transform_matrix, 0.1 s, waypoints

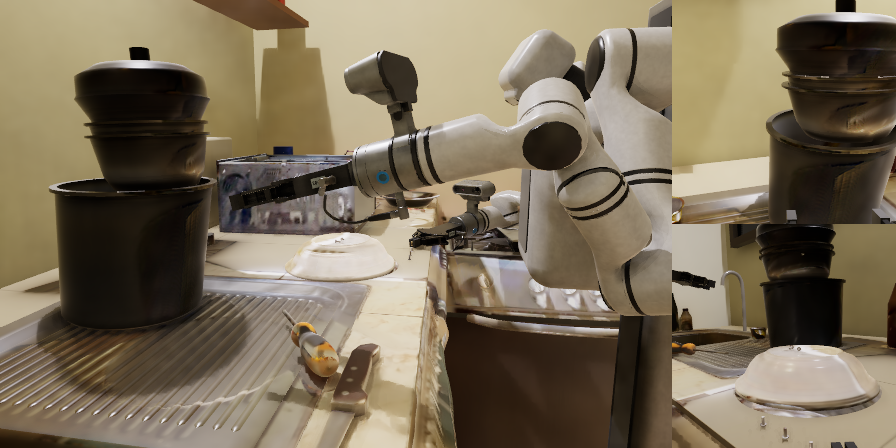R 271 -208 14, 66 74 -11, 74 -67 0, 5. L 430 327 182, 94 -25 -25, -25 -97 1, 62. Camera 213 907 262, 20 -96 -18, -98 -20 -1
right matrix: 0.077 0.745 0.663 0.271 0.083 -0.667 0.740 -0.208 0.994 -0.002 -0.113 0.014; gripper: 0.005
left matrix: 0.240 -0.254 0.937 0.430 -0.053 -0.967 -0.249 0.327 0.969 0.010 -0.245 0.182; gripper: 0.062

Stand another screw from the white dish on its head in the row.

right matrix: 0.075 0.743 0.665 0.272 0.078 -0.669 0.739 -0.207 0.994 -0.003 -0.108 0.010; gripper: 0.000
